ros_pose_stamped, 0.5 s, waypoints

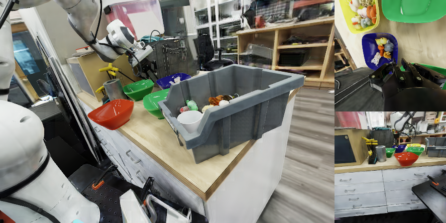R 696 125 119, 29 -25 -92, -69 62 -39, 26. Camera -20 -419 357, 72 52 -46, 47 -85 -22
pose: {position: {x: 0.6956, y: 0.1253, z: 0.1188}, orientation: {x: -0.400, y: 0.895, z: -0.179, w: 0.082}}
gripper: {position: 0.0263}

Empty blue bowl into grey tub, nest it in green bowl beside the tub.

pose: {position: {x: 0.7085, y: 0.1145, z: 0.0764}, orientation: {x: -0.399, y: 0.896, z: -0.179, w: 0.081}}
gripper: {position: 0.0261}
